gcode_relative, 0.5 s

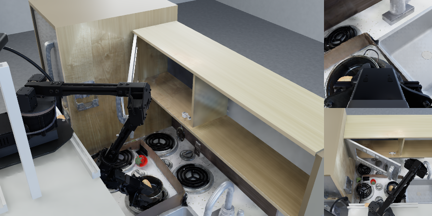R 217 -137 55, 73 -31 -61, -53 -82 -21, 21. Camera -126 -764 810, 45 71 -54, 85 -53 0

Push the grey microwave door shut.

G91 G1 X20.7 Y-16.9 Z61.6 A0.1 B0.2 C0.1 S21.9
